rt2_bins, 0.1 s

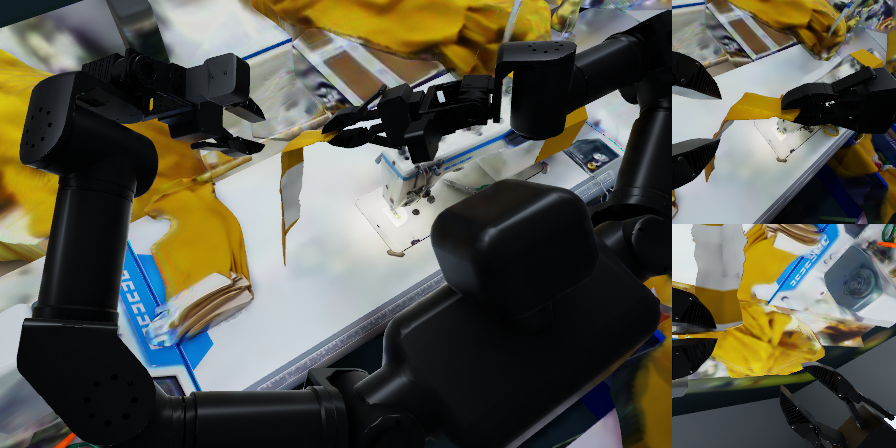R 409 29 411, 57 70 -43, 54 7 84, 9. L 435 152 458, 3 -63 -78, -77 48 -42, 37. Camera -87 334 1053, 45 -28 -85, -53 -85 0

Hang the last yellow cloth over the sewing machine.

0 128 128 128 128 128 128 255 128 128 128 128 128 128 153
